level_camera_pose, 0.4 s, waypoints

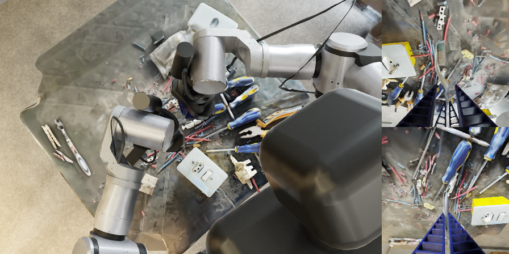R -11 1177 255, -13 98 -13, 68 -1 -73, 8. L -48 1180 217, 15 98 14, -69 0 73, 33. Camera 1276, 0 98 19, 100 0 0
R497794314487598487568499427008 L488795304515598514431500573033

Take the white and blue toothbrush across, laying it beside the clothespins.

R497794314487598487568499427001 L488795304516598514432501573016
